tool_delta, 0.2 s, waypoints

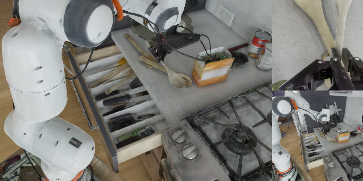R 118 687 796, -5 100 8, -88 0 -48, 11. Camera 762, 1 75 66, 100 -1 0

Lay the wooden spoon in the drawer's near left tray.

R500502497500500500489
